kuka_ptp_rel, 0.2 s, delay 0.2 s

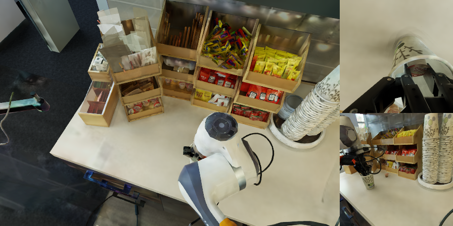R joints 71 -66 -74 -151 -69 112 28, 419 -14 93, 15 6 -99, -28 96 1, 25. Camera 133 -9 841, 48 18 -86, 34 -94 -1

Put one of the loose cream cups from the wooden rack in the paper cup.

PTP_REL {A1 -0.08, A2 0.26, A3 -0.04, A4 0.01, A5 0.14, A6 0.37, A7 -0.39}
GRIP(24.5)
